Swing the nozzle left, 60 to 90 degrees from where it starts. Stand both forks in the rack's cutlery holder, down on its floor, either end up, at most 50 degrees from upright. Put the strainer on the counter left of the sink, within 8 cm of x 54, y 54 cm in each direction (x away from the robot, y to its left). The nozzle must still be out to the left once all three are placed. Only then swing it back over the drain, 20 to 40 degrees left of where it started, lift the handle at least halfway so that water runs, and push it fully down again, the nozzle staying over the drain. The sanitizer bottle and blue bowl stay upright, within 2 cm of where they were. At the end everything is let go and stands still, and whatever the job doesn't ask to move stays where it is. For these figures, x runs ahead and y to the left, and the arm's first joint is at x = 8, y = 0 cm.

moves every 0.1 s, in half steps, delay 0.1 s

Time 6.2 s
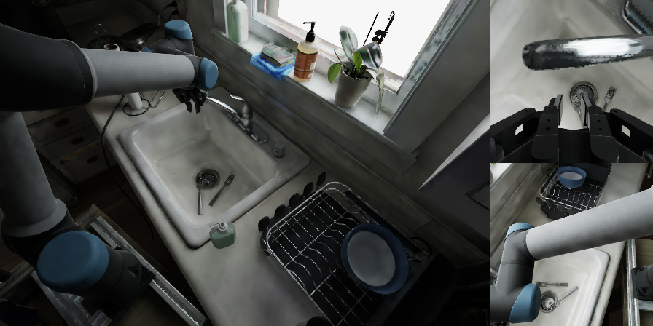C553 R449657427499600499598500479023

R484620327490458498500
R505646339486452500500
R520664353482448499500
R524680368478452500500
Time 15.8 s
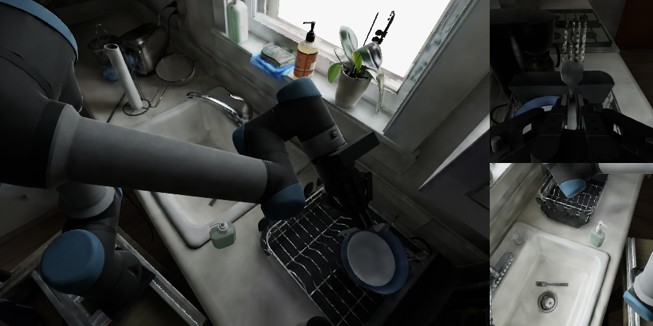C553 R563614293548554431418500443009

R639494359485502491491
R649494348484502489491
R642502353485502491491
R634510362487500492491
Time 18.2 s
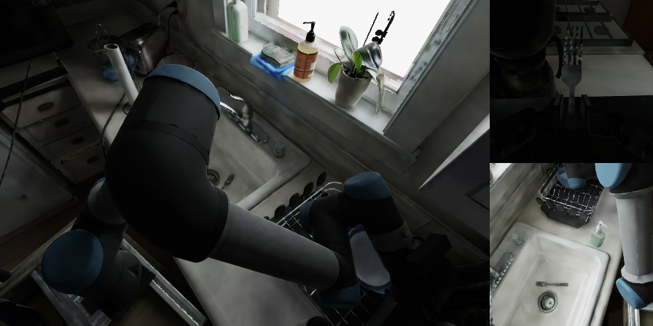C553 R594645261545555430417497444023

R500496500
R502496500
R502496502
R502496502
R502496502
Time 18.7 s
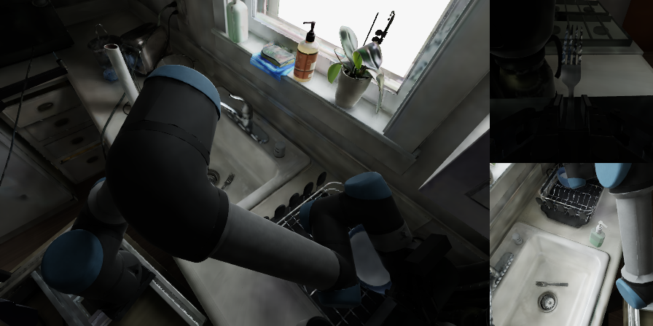C553 R594645261545555429417497445023

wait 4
R492492511
R484484522
R463460551
R442438580502500500500
R411420607506498501500
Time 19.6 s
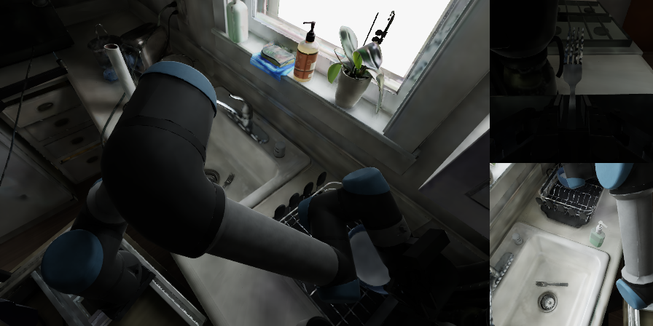C553 R593643263545555429417497444023

R386408625508496501500
R362406635512494504500
R345408638513492506500
R336416643515486509500
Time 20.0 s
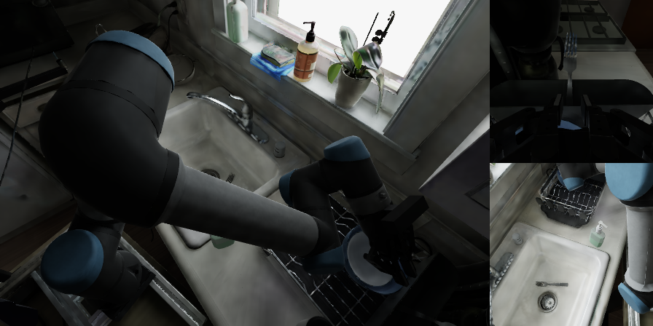C553 R581633278546557432418498443023

R330426644516482511500
R329440650518474515500
R326452654519468517500
R327470660521460522500
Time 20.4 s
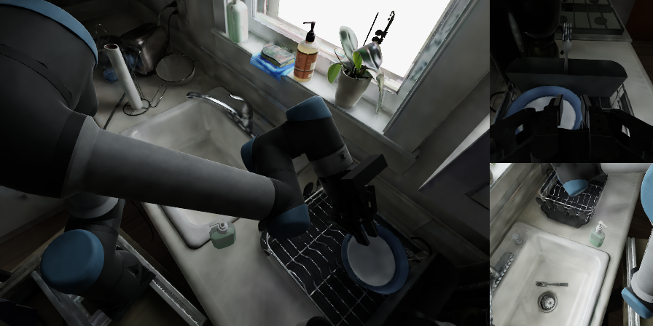C553 R562624295548563439422498437023

R329484664520452526500
R330496668521446530500
R332504671521440532500
R332512671519438534500
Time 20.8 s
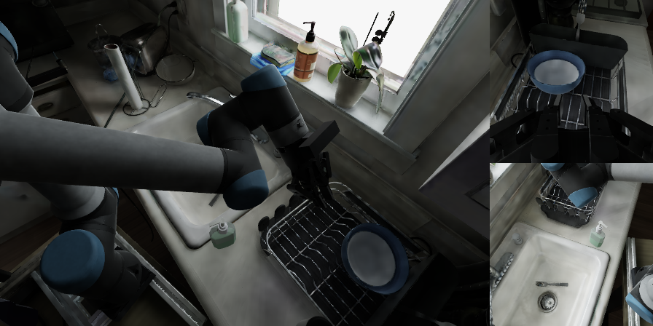C553 R540621318551574456438497421023

R332520671518434536500
R334536669516432537500
R336552667513430541500
R343576662511426542500
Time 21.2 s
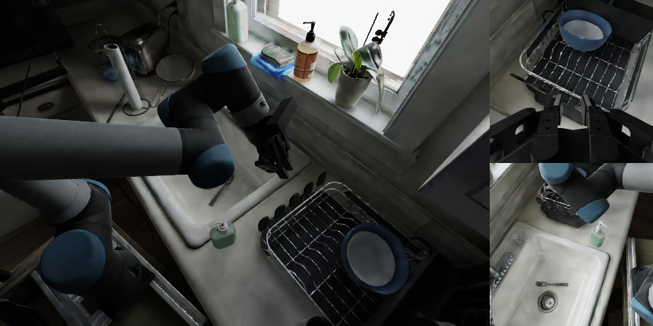C553 R521623338549584476463495407023

R348594657509424546500
R358620647504424549500
R366638638500422551500
R378660626495422552500
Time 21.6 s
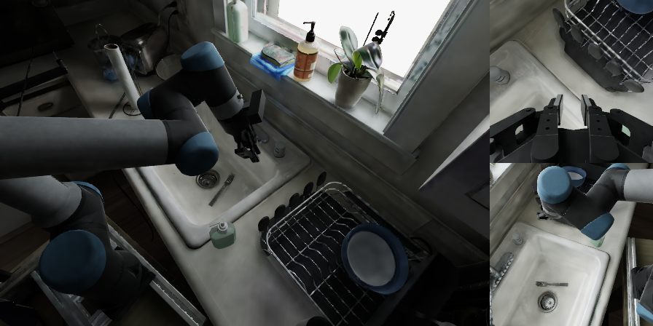C553 R503635357537593492494494400023

R388676615491422551500
R395690606489424551500
R400696599488424551500
R405702594486424550500
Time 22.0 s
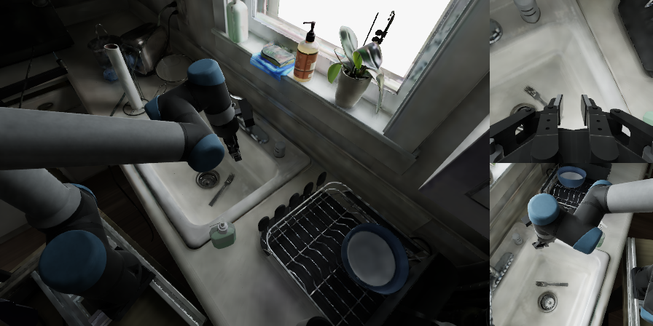C553 R492653370520598497524493403023

R410706588486426550500
R422710580482426548500
R430714569482428546500
R444720556479430541500
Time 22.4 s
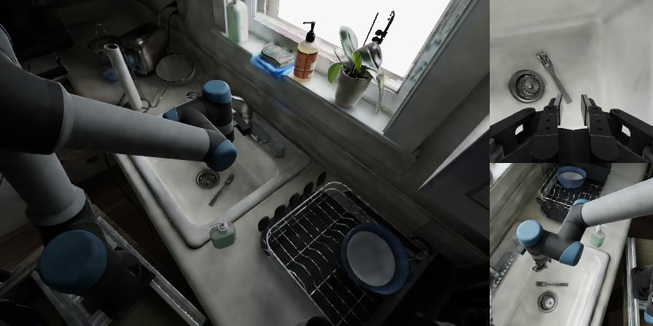C553 R481680381499600493557495418023

R457726541477434539500
R469716527476440533500
R479706515477446527500
R489666506483458519500
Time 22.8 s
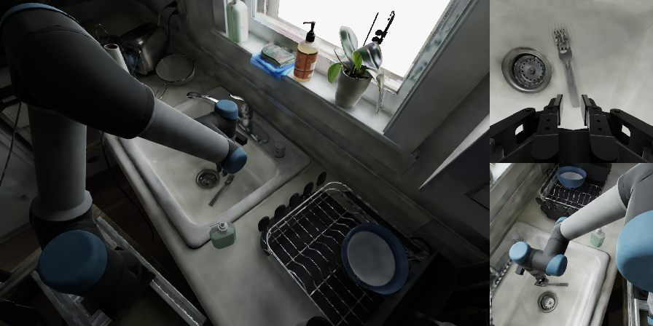C553 R476703386488598483575498434023

R493630503486468514500
R496586499490480509500
R498552500495488505500
R500528500497494504500
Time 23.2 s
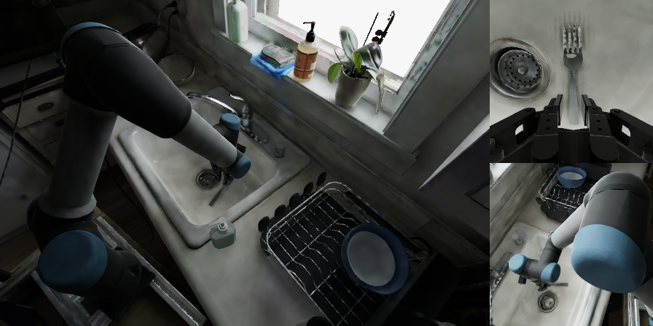C553 R475721387484595474585500447023

R500514500
R500508500
R500504500
hold
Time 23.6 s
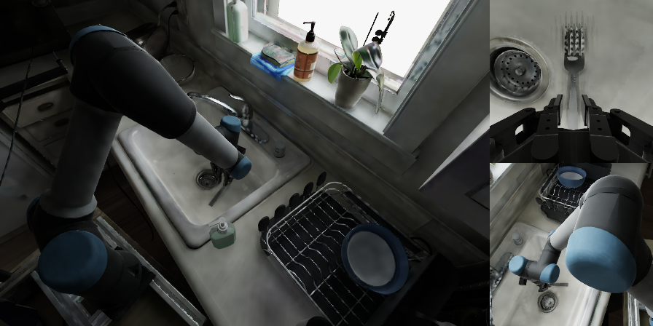C553 R475722387484595474585500448023

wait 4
R500506498
R500514498
R503522496
R503526496
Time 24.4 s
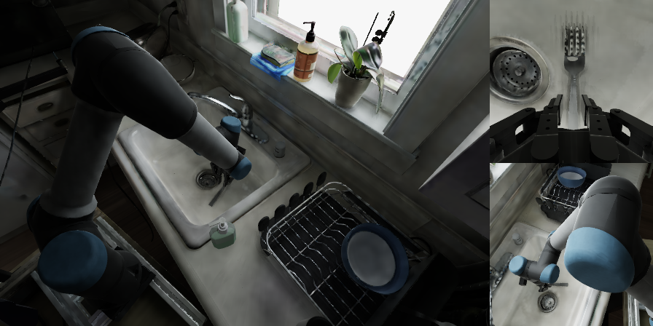C553 R475723387483595474586500448023

R503530496
R502530498
R504528499
R504526499
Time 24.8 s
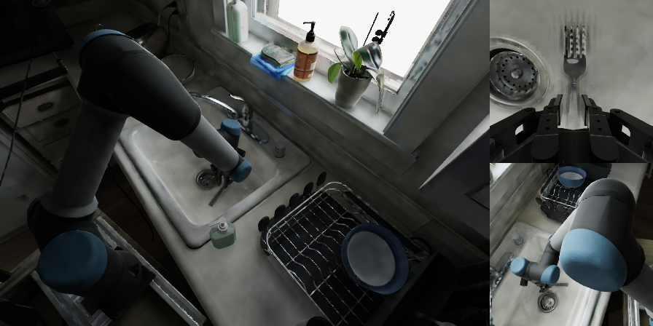C553 R475726386483595473586501448023

R504522499
R504518499
R504512501
R504508501
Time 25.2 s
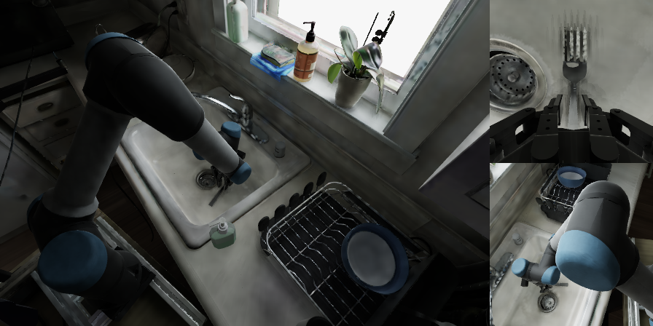C553 R475729386483595473586501448023

R504504501500500498477
R504502501500500498477
R504502501500500498477
R502500498500500498478
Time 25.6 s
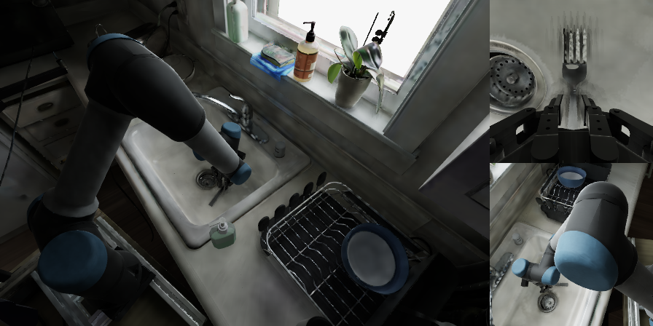C553 R475730386484595474586500448018

R500496498500500500486
R500496498500500500485
R500500500500500500485
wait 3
R500486500
R500472500
R500440500502504498490
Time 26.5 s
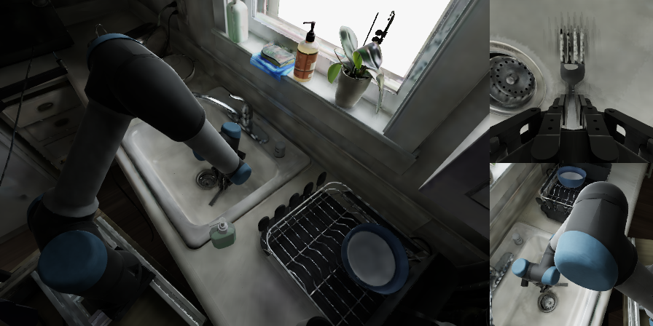C553 R475730386484595474586500448015

R500408500505506497490
R500366500512514492490
R500332500516520488490
R505306493519532481490
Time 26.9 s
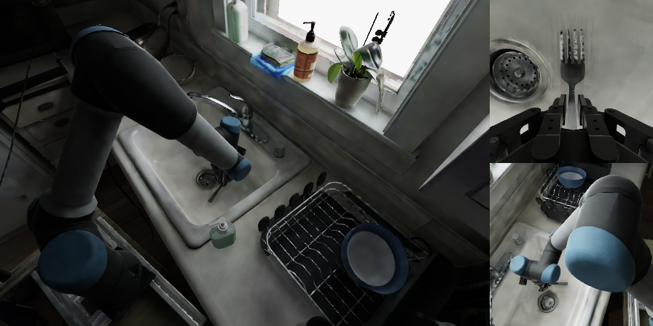C553 R475720387485596476584500446015

R510292488521542473490
R523286471518558463490
R535288459516570452490
R545290447515582446490
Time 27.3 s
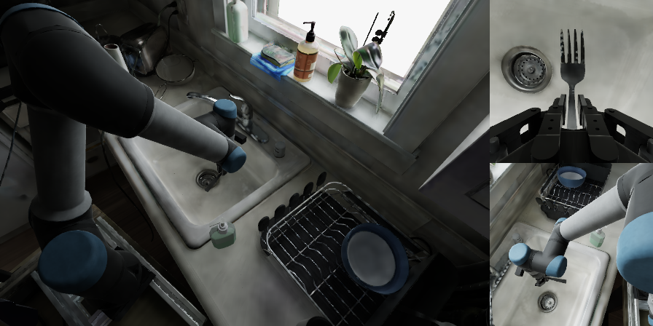C553 R477697386492599485574496433015

R553294438514590439490
R556296432512596437490
R558298431513598435490
R560300429513600433490
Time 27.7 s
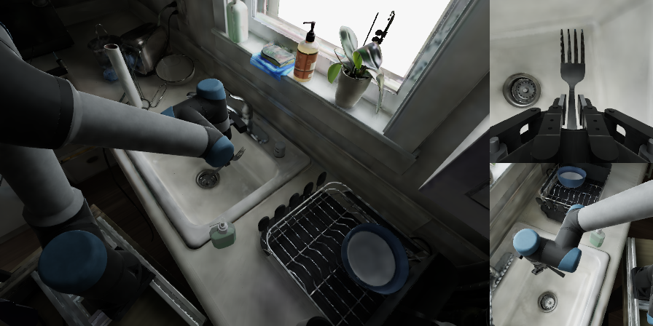C553 R483672380511599490544486411015

R561300427513600433490
R568302420511600433490
R573304415509598433490
R589316405507594434490
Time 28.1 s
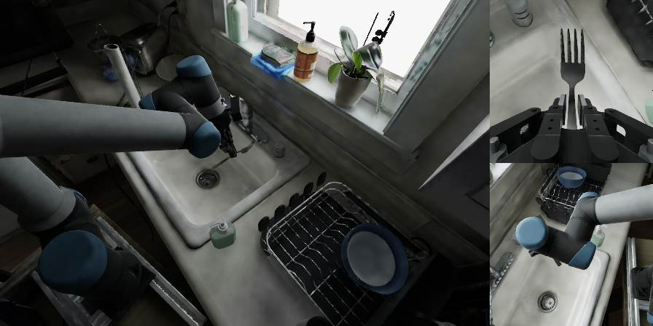C553 R492646370536592484494485401015

R604328398504590438490
R622352387501582443490
R638370377499574447490
R652398369493564454490
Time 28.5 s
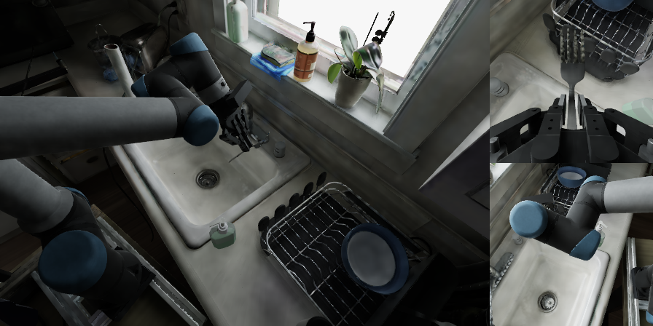C553 R503629360548583471460491409014

R660418365490556460490
R667442362487548467490
R671460360486542473490
R674474359486538477490
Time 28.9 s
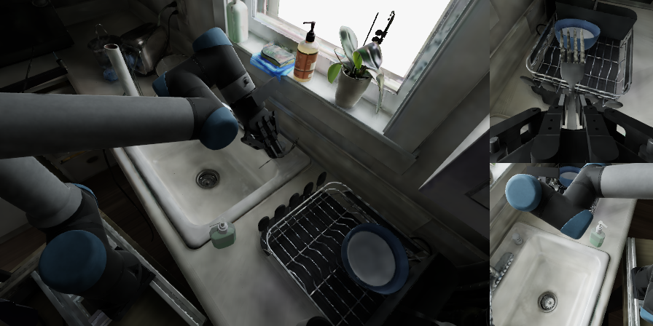C553 R522619344553573456438497421014

R676482359485534479490
R678486357485532481490
R678488357485530483490
R666490365485528483490
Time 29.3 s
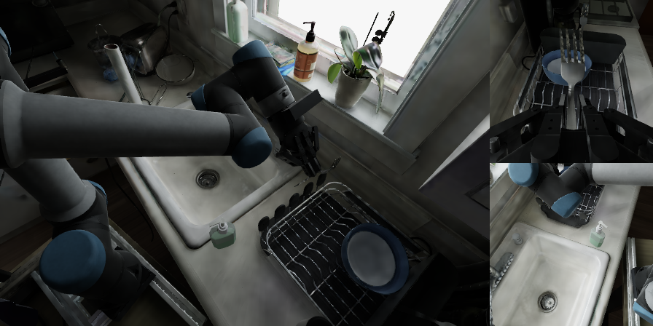C553 R546616326551564443426499432014

R655492374484526485490
R624494399488522488490
R596494421489518490490
R561496447493512493490
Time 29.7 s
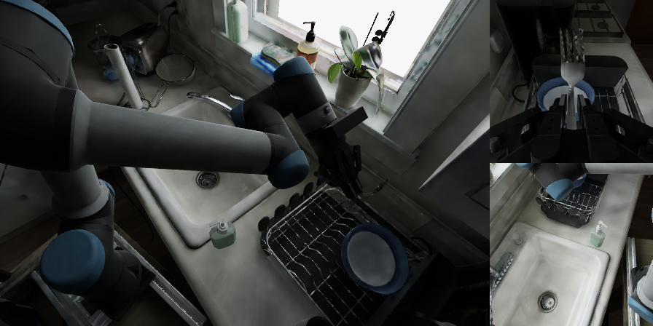C553 R562616313549559435420499440014

R536496467497508495490
R519496483
R510498489
R505498495
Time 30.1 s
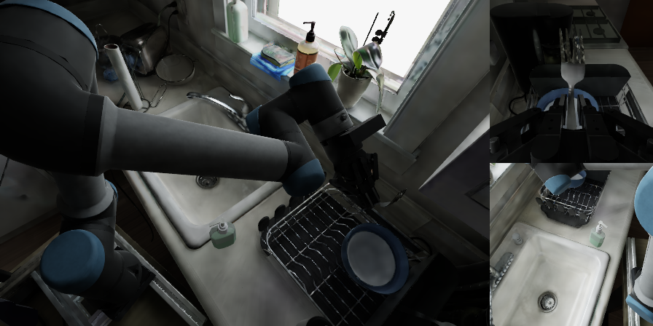C553 R568615309547556432418500443014

R503498496
hold
hold
hold
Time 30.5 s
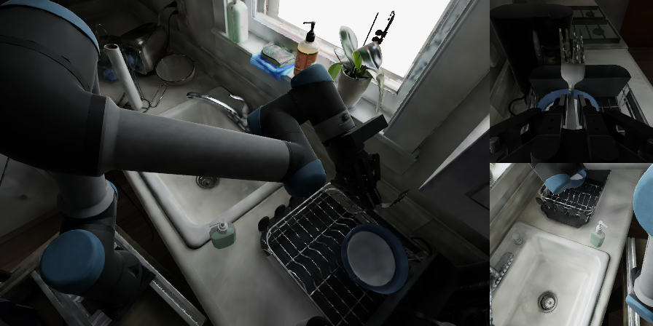C553 R568615308547556432418500443014

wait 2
R508500491
R517500481498500500490
R546500453496500497490
R573500429494500497490
R604500398491500494490
R626500375489500494490
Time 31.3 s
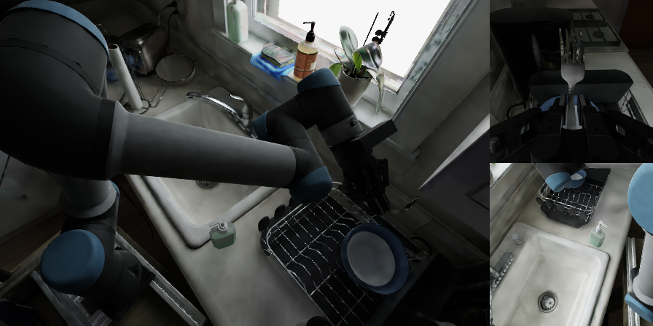C553 R574615302547554431417500444013

R641500359487500492490
R649500350487500492490
R644506356489500492490
R636514363491502494490
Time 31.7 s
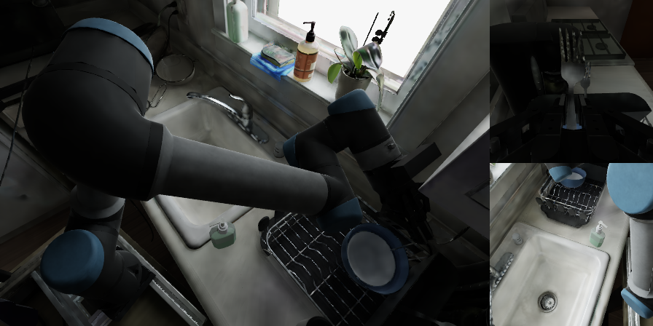C553 R589615287549550428417500444013

R608544388496500499490
R583574414501500504490
R554606442509500510490
R534630465512500512490
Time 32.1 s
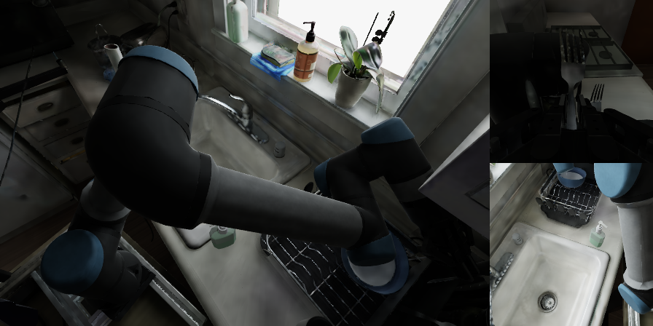C553 R604620272548548427417499444013

R520636479514500512490
R512636488514500512490
R507618493512500510490
R503600496509500510490
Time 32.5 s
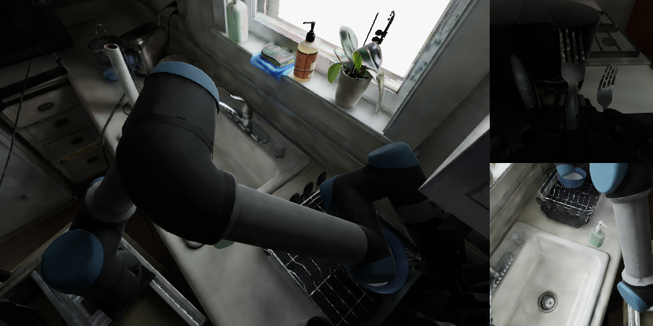C553 R606636270546554430417498444013

R500580500505500507490
R500566500
R498546502
R498532502
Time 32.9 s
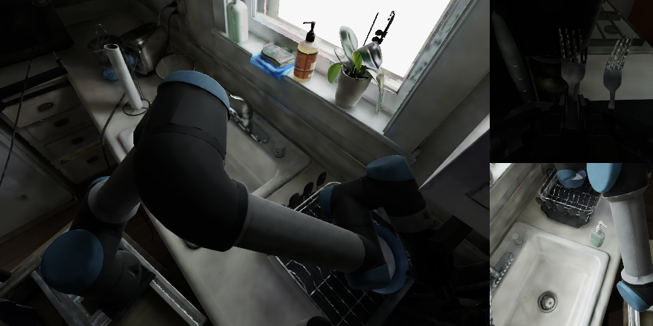C553 R606644269544557431417497445013

R498520502502500500514
R498514502502500500510
R498510502502498500510
R500508502502498500510
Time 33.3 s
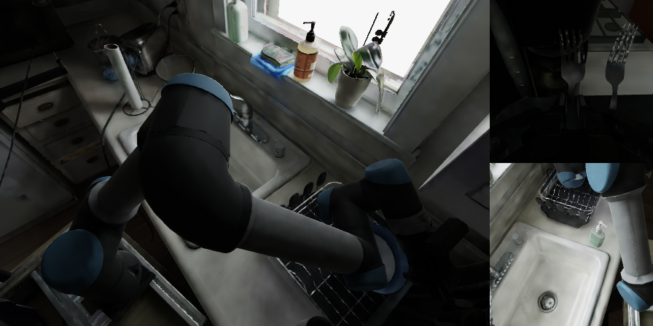C553 R606646269544557431417497445021

R500506502
hold
hold
hold
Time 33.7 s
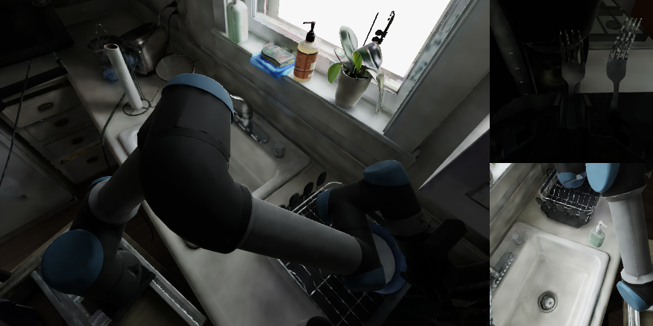C553 R606647270545558432417498444024

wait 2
R492488509
R487480520
R463456551
R444432580
R413412607502498500500
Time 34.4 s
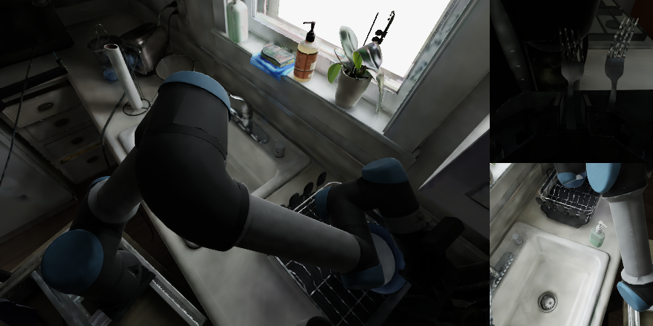C553 R604645273544558432417497444024

R390398628504496501500
R368394638508494501500
R350394643510492502500
R338402645512486504500
